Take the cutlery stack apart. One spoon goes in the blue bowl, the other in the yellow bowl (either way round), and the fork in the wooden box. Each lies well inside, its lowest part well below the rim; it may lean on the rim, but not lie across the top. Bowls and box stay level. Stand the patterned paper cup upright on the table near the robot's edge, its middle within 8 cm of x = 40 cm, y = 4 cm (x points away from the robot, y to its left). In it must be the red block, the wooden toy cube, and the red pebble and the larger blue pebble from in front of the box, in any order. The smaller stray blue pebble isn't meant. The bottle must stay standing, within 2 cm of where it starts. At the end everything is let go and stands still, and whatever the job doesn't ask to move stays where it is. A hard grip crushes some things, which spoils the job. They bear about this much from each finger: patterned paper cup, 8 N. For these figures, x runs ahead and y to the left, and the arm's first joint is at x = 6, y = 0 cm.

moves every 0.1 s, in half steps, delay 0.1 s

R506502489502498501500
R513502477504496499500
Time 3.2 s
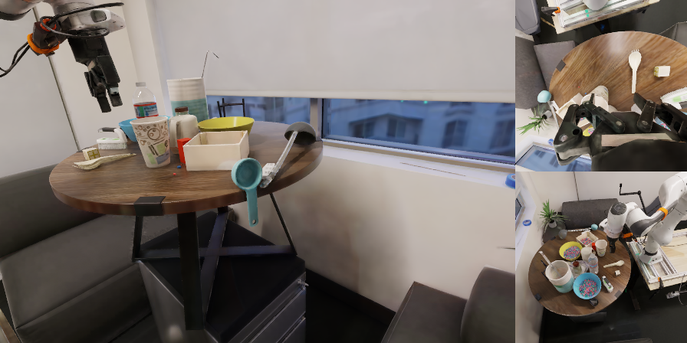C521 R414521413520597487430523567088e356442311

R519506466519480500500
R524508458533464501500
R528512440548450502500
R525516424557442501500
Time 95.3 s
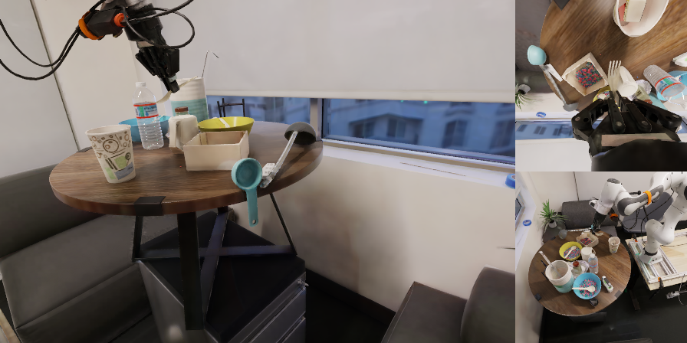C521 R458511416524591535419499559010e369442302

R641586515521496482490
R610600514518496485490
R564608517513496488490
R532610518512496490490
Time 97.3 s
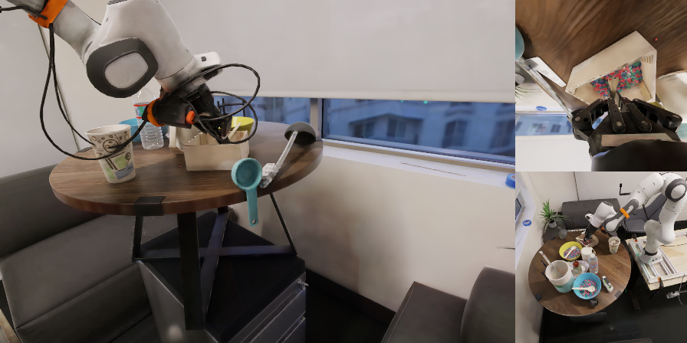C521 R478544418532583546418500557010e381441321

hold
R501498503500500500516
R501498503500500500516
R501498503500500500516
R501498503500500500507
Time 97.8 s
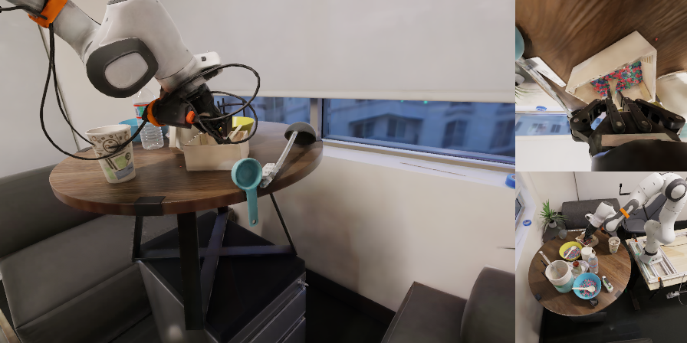C521 R478544418532583546418500557027e381441321

R501498503
R501498503
R501498503
R501498503
hold
R500500500
hold
R500484500
R500464500
R498438495494500504500
R493420485488502510500
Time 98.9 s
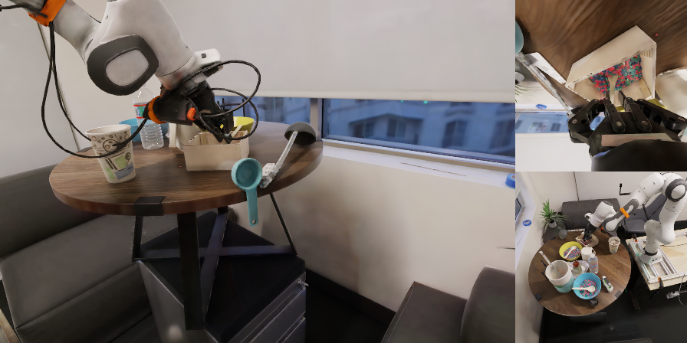C521 R479541420533583546418501557026e380441320

R476400460476502519500
R463388438470504523500
R459392426468504524540
R458402421469506521540
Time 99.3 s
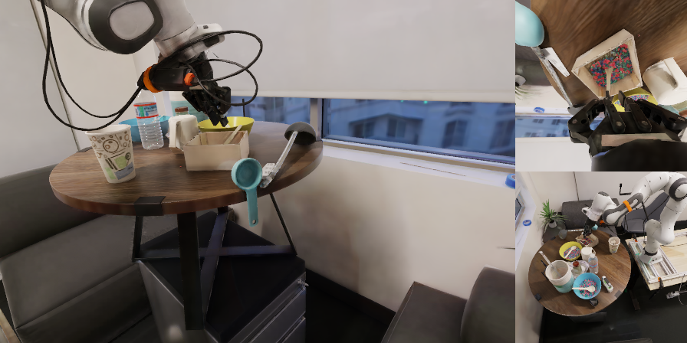C521 R475527416523590536416499555029e377441315

R469428433473506516540
R479448446477508511540
R490472458483508507540
R497488467486508503534
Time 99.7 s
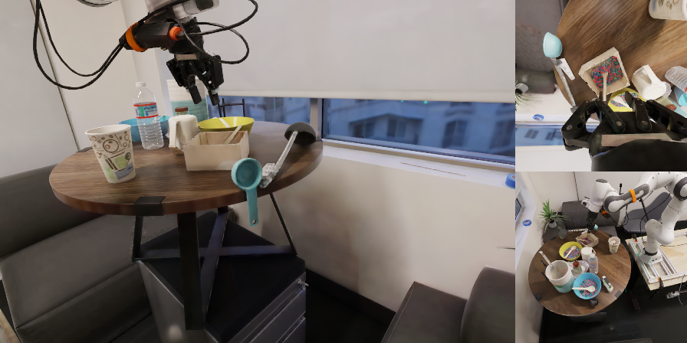C521 R471517411516594529416498555063e374441311

R500496470489508500525
R502500471491508501517
R503500474492508499508
R503500474492508499500
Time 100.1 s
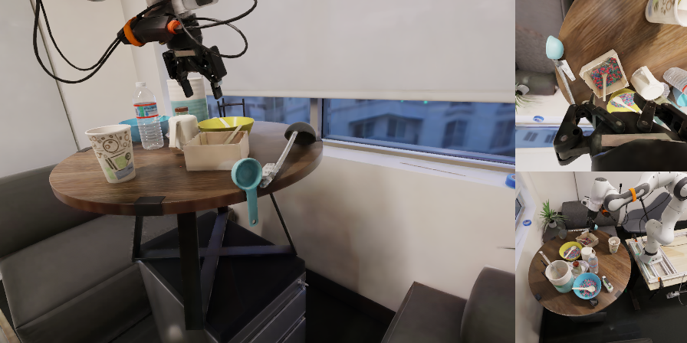C521 R471517410516595527417498555088e374441311

R502498477494506500500
R499496485
R496494492
R497496497
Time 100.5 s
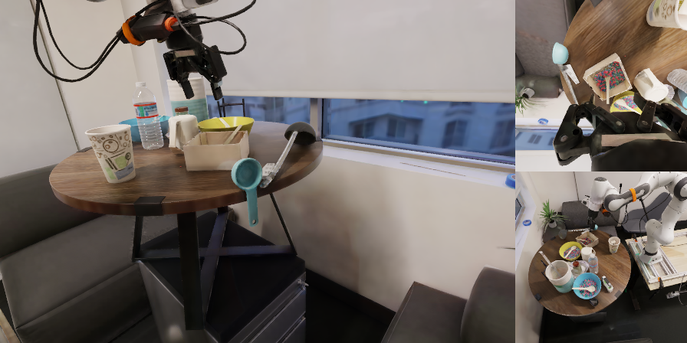C521 R471517407517596524418500558088e374441311

R496498499
hold
hold
hold
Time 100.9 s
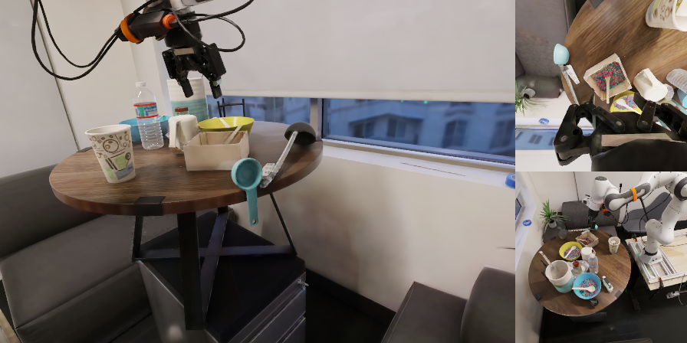C521 R471516407517596524418500558088e374441310

hold
hold
hold
hold
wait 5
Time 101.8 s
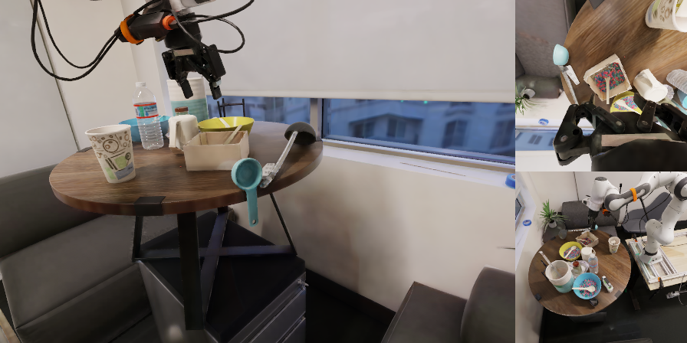C521 R471517407517596524418500558088e374441310

hold
hold
hold
hold
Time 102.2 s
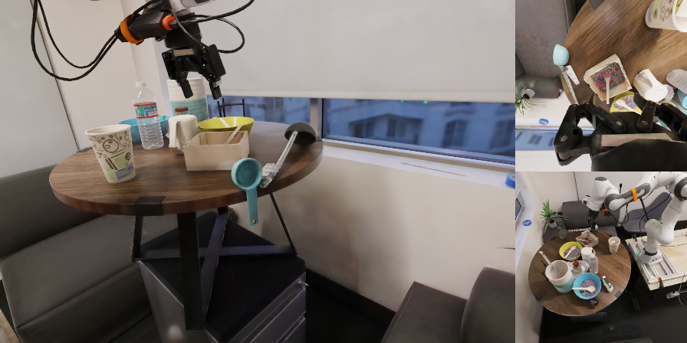C521 R471517407517596524418500558088e374441310

done
